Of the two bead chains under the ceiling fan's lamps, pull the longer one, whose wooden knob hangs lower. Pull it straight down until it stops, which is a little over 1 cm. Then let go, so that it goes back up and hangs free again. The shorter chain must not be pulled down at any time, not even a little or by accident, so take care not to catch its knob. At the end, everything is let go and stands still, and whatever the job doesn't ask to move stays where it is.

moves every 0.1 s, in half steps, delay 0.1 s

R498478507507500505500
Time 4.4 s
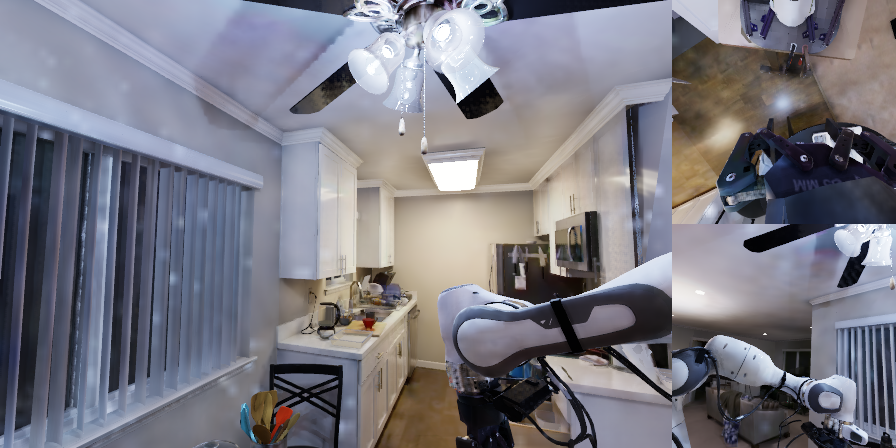C496 R570604398513598487423502436088e636515313

R495456515514500509500
R490414528526502520500
R490378536537502526500
R494352541544502530500
R498344540546502533500
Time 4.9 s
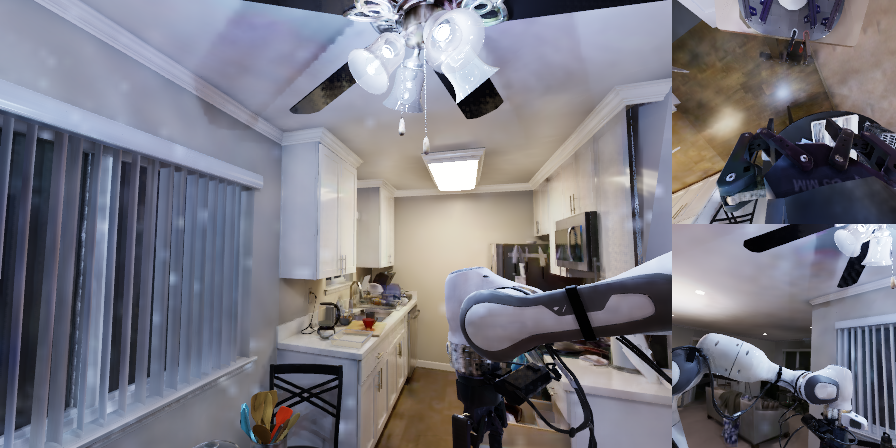C496 R567593402505600499423503437088e639516309

R502344538546502533500
R504348540548502532500
R502352541547502531500
R502354541547502531500
R504354543547502531500
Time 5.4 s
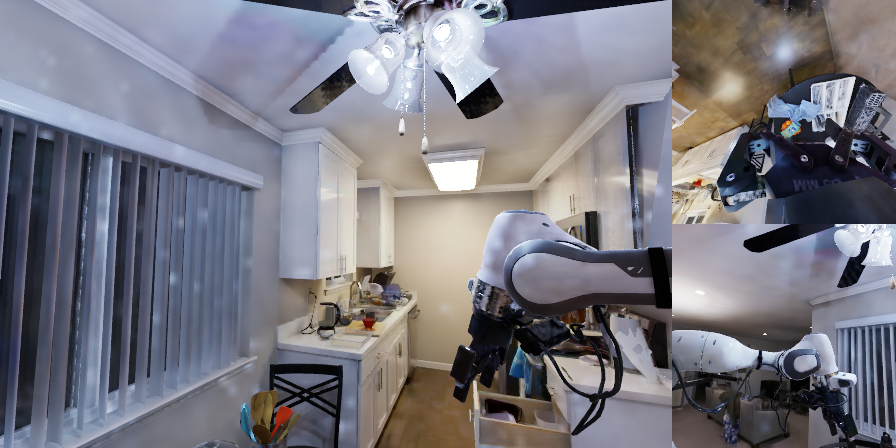C496 R564564410482594528421503439088e648520296

R504354543545502529500
R504354543547502528500
R505352541547502528500
R505352541547504528500
R507352540547504528500
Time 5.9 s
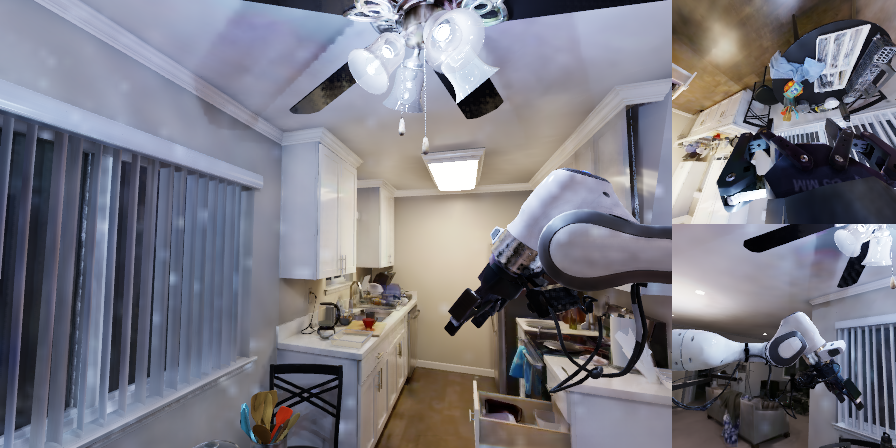C496 R562536417464577553419503441088e653523290

R507352540547504528500
R505352538545504526500
R507352537544504528500
R507350537544504528500
R507350537544504528500
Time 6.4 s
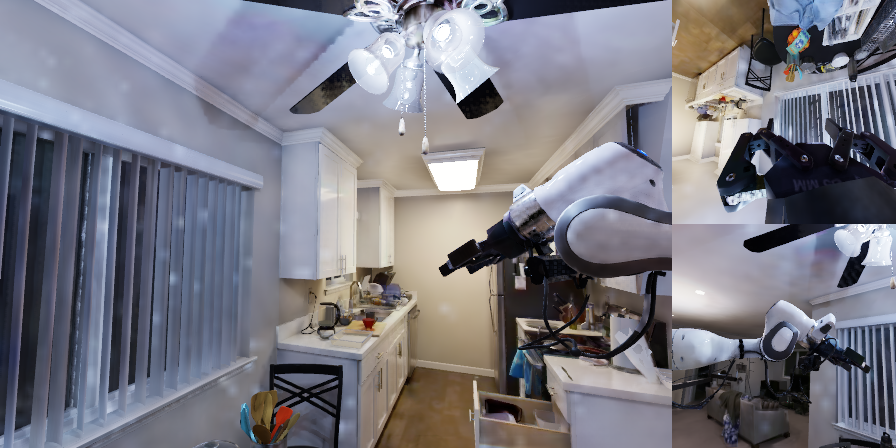C496 R561507423451549572418502443088e654524287

R505350538544504528500
R504350540544504528500
R501350543544506528500
R499348544544506528500
R499346544545506529500
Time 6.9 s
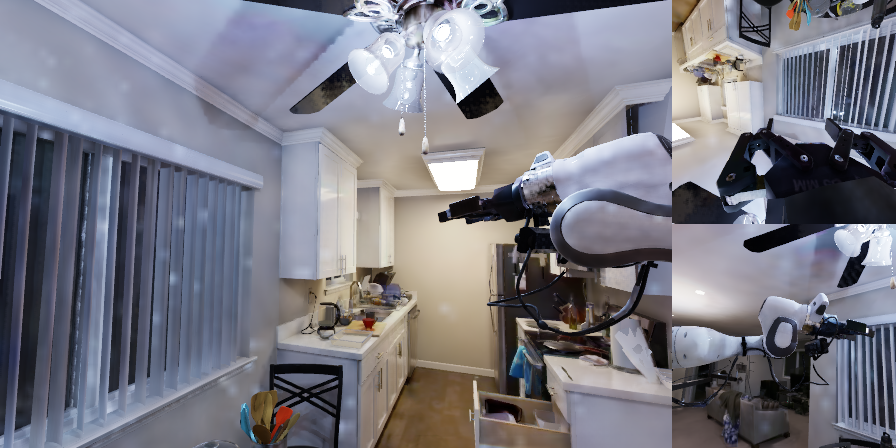C496 R561476428445512583417501445088e652523291

R498344542544504530500
R498344542544504530500
R498366540537504526500
R497386535530504521500
R499426528518504514500
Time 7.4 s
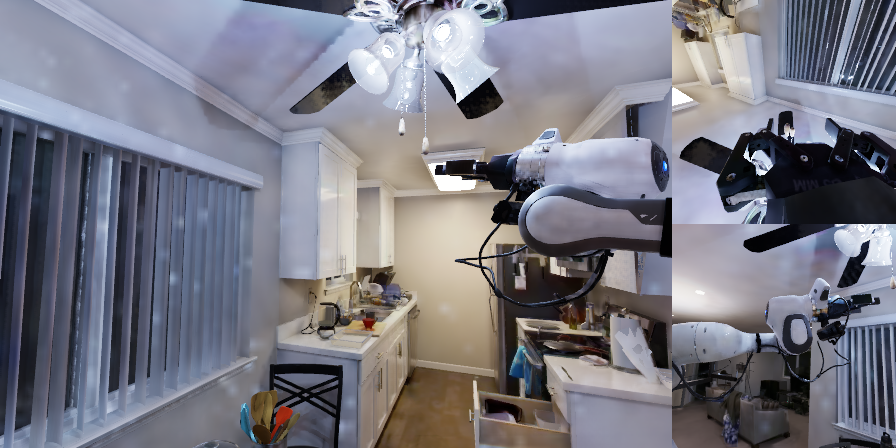C496 R561452432447482583416501446088e647519298

R500454521510502508500
R502474514504502504500
R502484509
R504488507
R504492507
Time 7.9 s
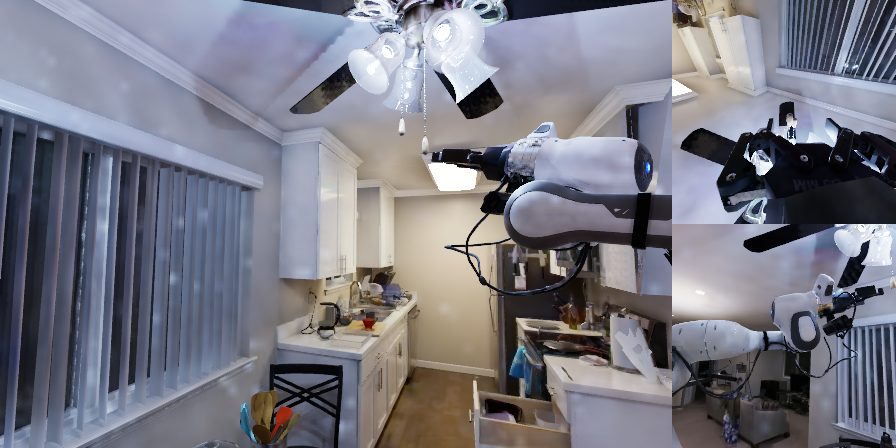C496 R561446434448475582415500447088e644517303

R502494509
R501496507
R498498504
hold
hold
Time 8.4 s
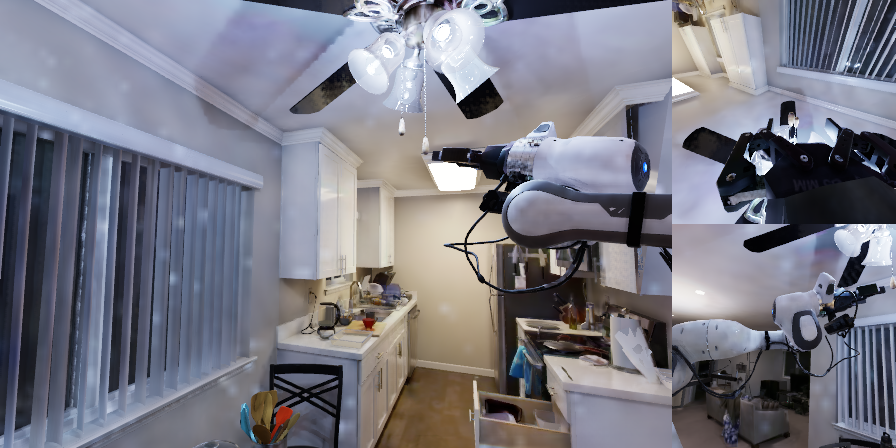C496 R561445435449475582415500447088e643517304

hold
hold
hold
hold
hold
R495490513500500500460
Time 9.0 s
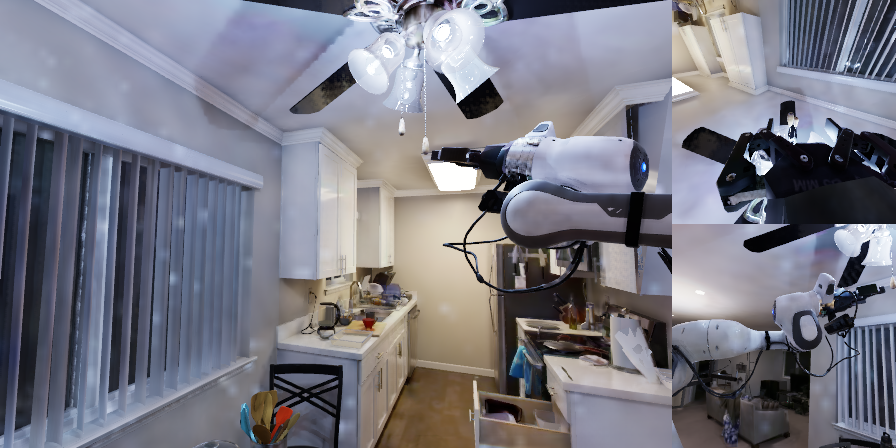C496 R561445435449474582415500447088e642517304

R487480528500500500460
R478464550500500500460
R468452572499500499469
R463448582499500499478
R460444584499500499487
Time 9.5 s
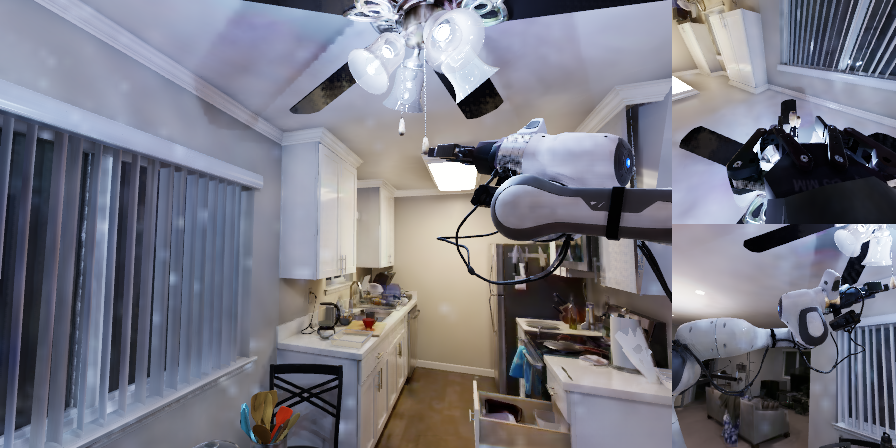C496 R559440440450474582415499448054e639516309

R461452567
R465458553
R473472533
R479482516
R486490505497498494500
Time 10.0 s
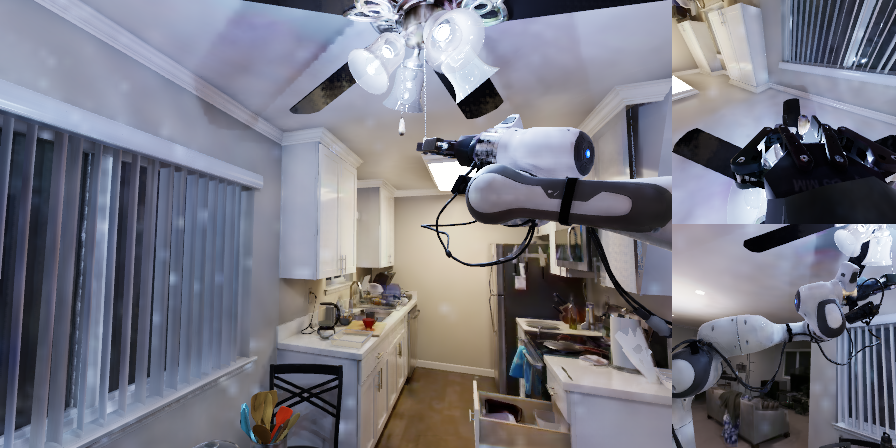C496 R555433451451472583414498448045e632515321

R489496499497498494500
R490500498497498494500
R492502500497498494500
R492504500497498494500
R496502501
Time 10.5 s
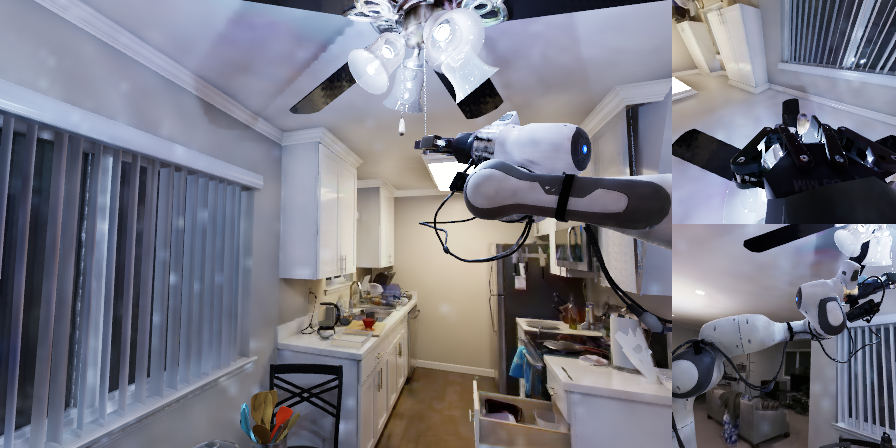C496 R554432451450474583415499448045e632515322

hold
hold
hold
hold
R500500500501500501460
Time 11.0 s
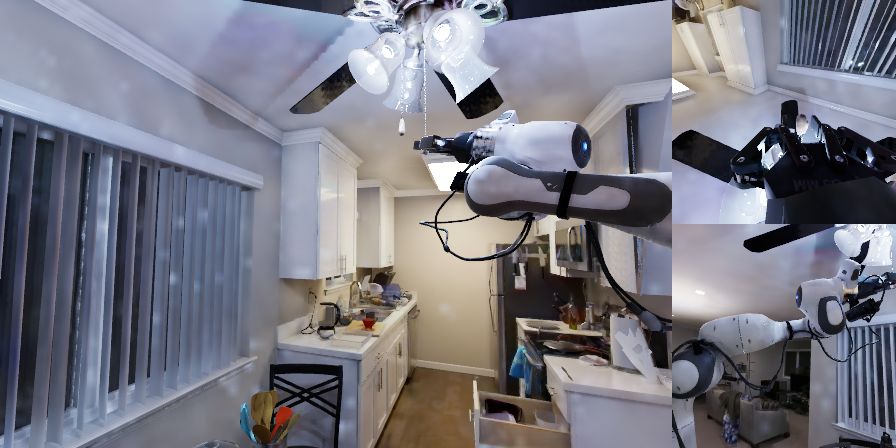C496 R553433451449475582415500448045e632515323

R500500500501500501460
R500500500501500501460
R501500499501500501466
R501498499501500501475
R501498499501500501484
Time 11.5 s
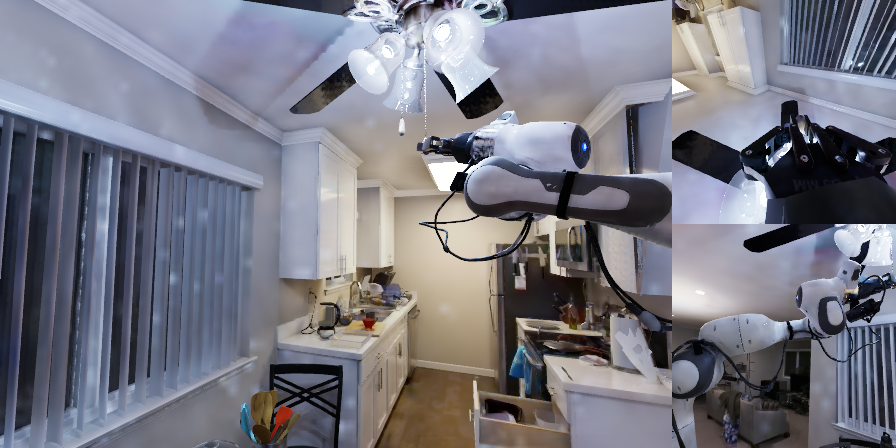C496 R553433452449475582415500448016e632515323

R501498499501500501484
R501498499501500501484
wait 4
R501506499
R500512500
R500516500
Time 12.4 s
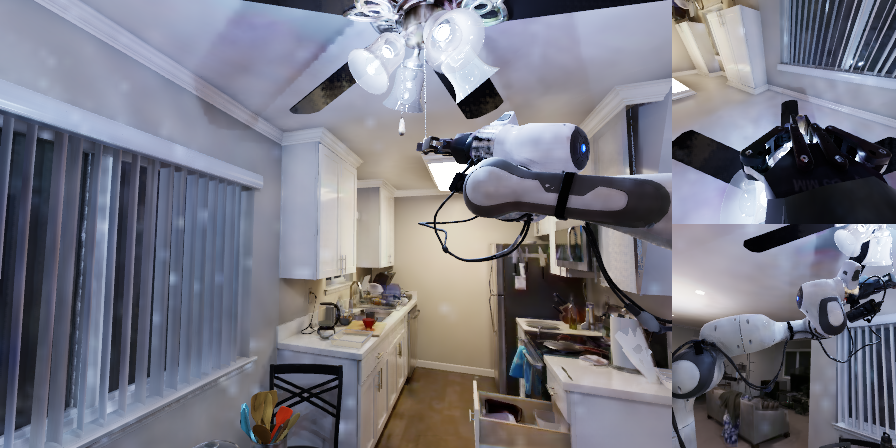C496 R553433452449474582415500448016e632515323

R499522501
R497528503
R497534506
R497536506
R495536507494500497490
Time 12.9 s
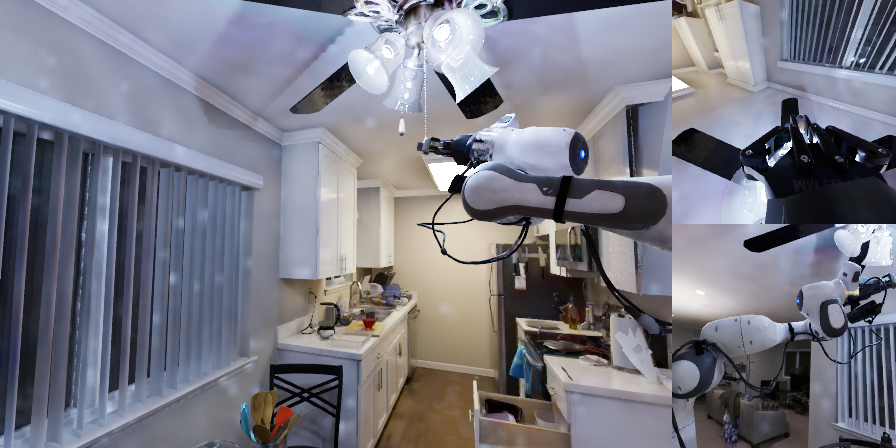C496 R553433452450472582415499448016e632515323

R495534507493500495490
R495534507493500495490
R495534507493500495490
R495534507493500495490
R496532504493500495490
R496528504494500497490
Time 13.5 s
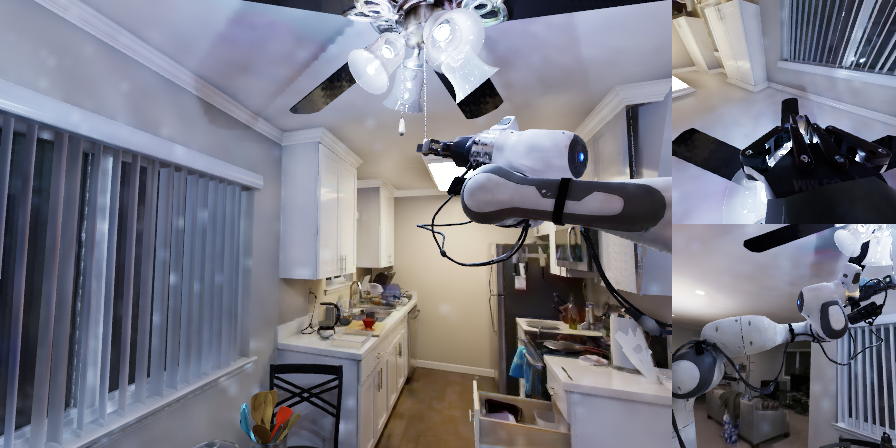C496 R553434452450472582415499448016e632515323

R497522503
R499514501
R499510501
R499510501
R499510501
R499510501
R499510501
R499510501
R499512501
R499510501
R499510501
R499510501
R499514501
R499518501
R497518503
R498518504
R498518504
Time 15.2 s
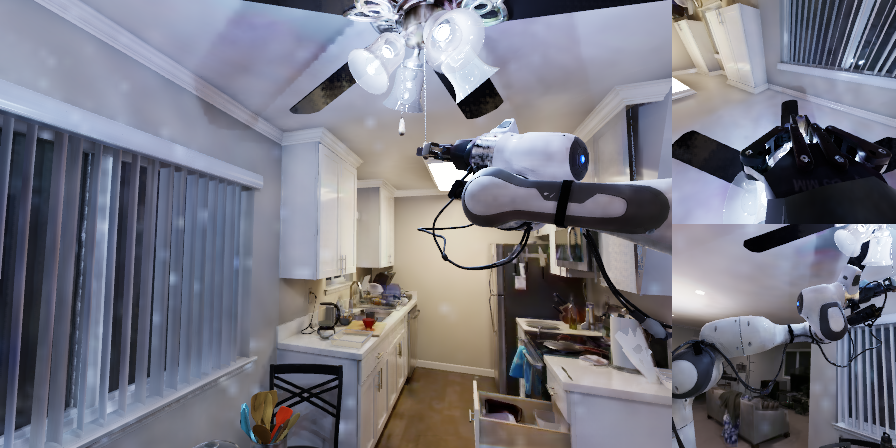C496 R553436452450473582415499447016e633515322

R498518504
R497518506
R497518506
R497518506
R497518506
R497518506
R497518506
R497518506
R497518506
R497518506
R498514504497500497540
R498510504497500497540
R500504503497500497540
R503484494500500500540
R521466470503500500540
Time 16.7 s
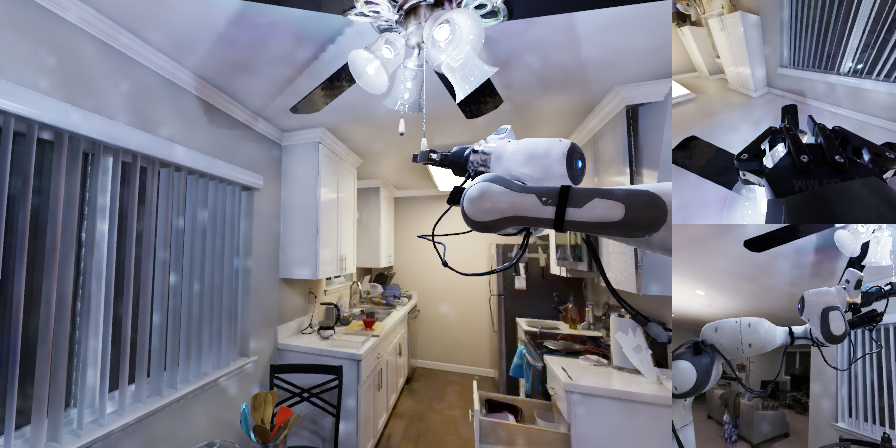C496 R552441454449476583415499447041e633515321

R534462451504500502540
R545464430503500500538
R548468422503500500529
R546472423503500500521
R542476430501500499513
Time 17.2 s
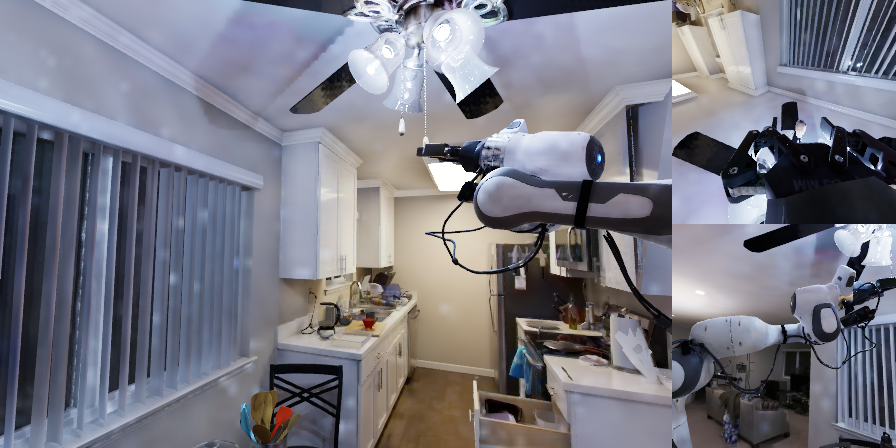C496 R557438447449475582415499447079e637515316

R531480451
R528480459
R523476466
R521474467
R521472470504504499500
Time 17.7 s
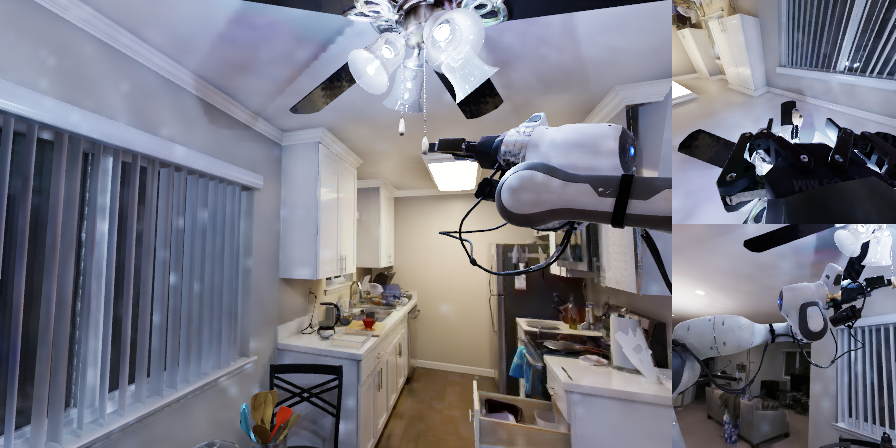C496 R561439439448476582416498446088e642516309

R521470470506504500500
R523470471506504500500
R523470471
R520468474
R518468478
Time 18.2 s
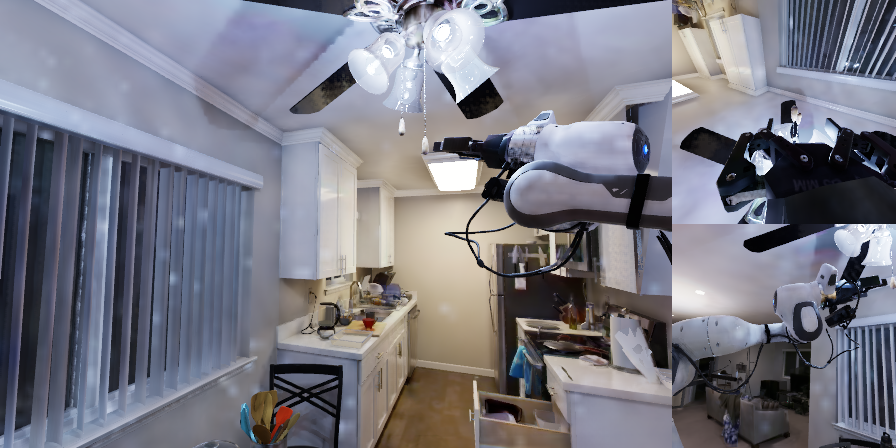C496 R563440436448476582415499447088e643517306

R515466484
R512466486
R512466489
R512466489
R510468491
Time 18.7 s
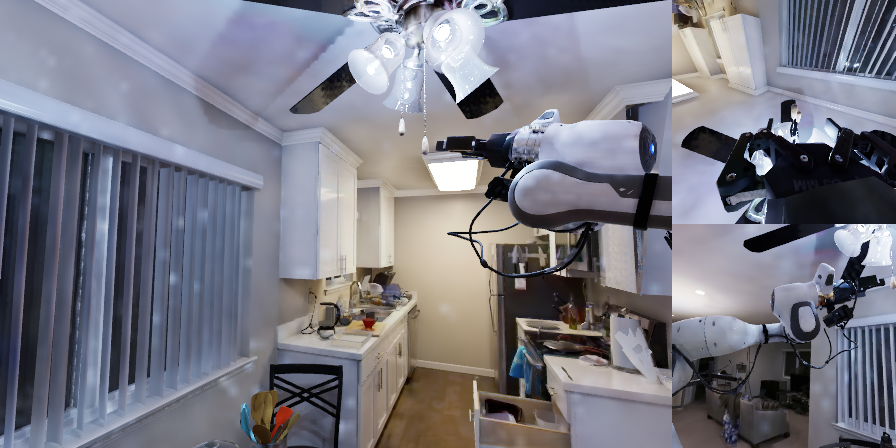C496 R564439435449476582415499447088e644517305

R506474495
R500482500
R498490504
R497496506
R495498507
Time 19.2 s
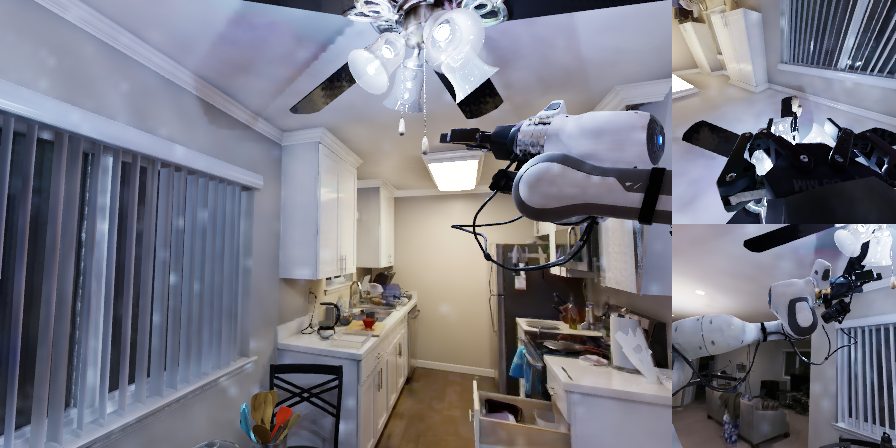C496 R565435433449474582415500448088e644517304

R495500507
R497500506
hold
hold
hold
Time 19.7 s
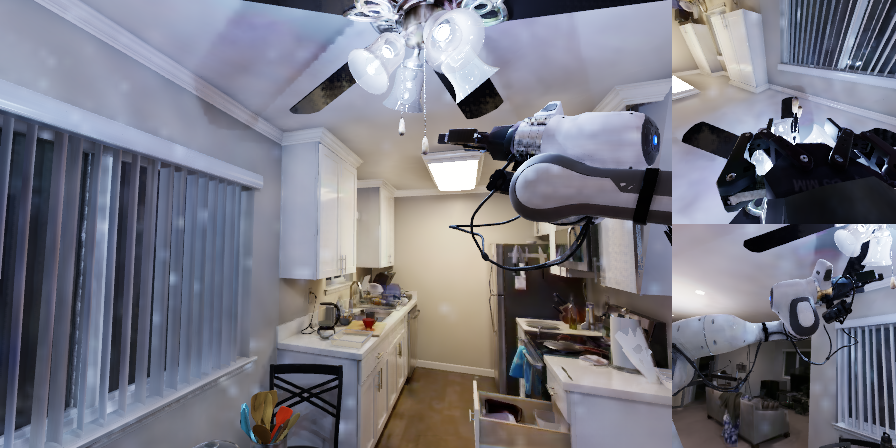C496 R564436434449475582415500448088e643517305

hold
hold
hold
hold
hold
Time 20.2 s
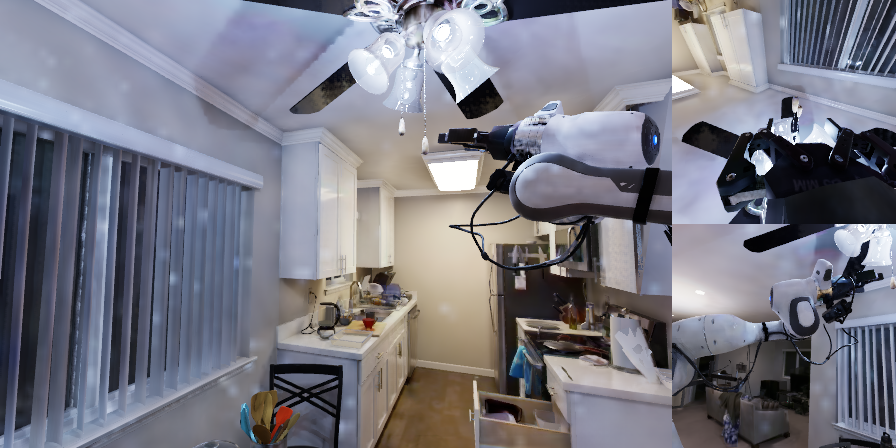C496 R564435434449474582415500448088e643517305

hold
hold
hold
hold
hold
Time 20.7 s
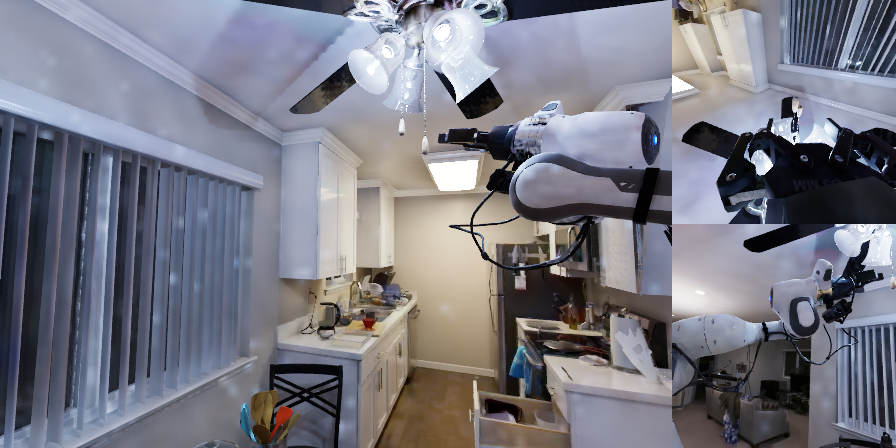C496 R564435434449474582415500448088e643517305

hold
hold
hold
hold
hold
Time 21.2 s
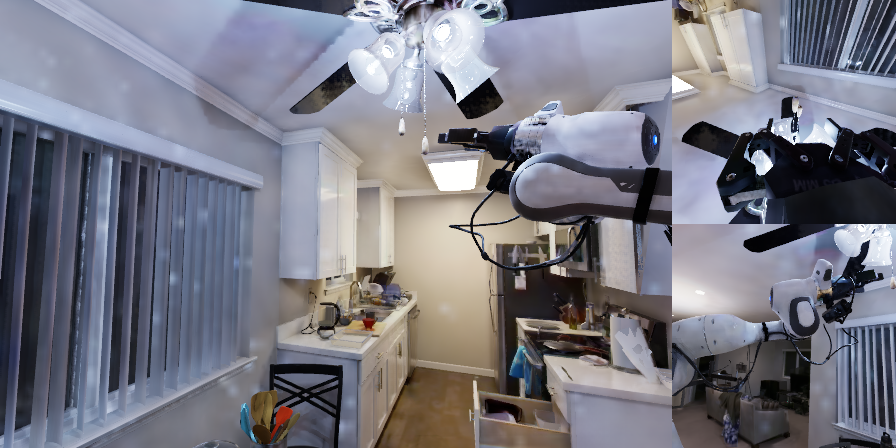C496 R564435434449474582415500448088e643517305

done
